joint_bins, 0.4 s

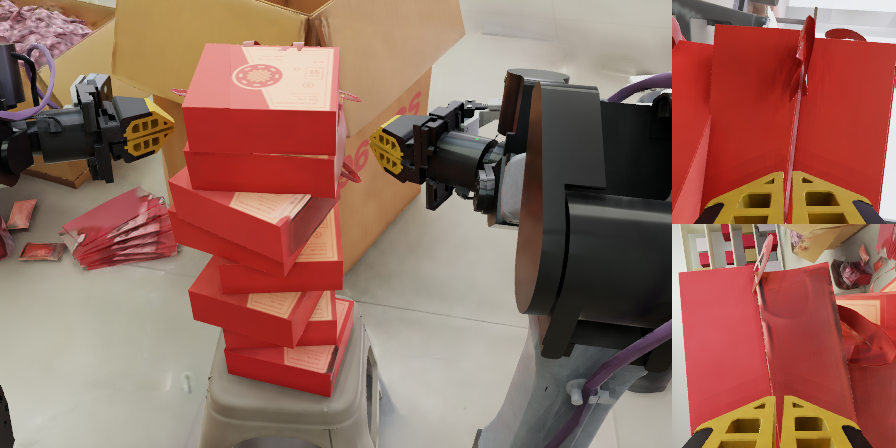R joints -1 89 42 26 -60 76, 377 -96 202, 49 86 -17, -15 -12 -98, 0. L joints 13 89 41 25 69 -73, 369 156 204, 52 -84 -13, 14 -7 99, 0. Camera -218 -122 618, 73 9 -68, 13 -99 1

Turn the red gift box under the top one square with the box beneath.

126 182 180 128 108 124 0 124 103 96 135 127 127 0
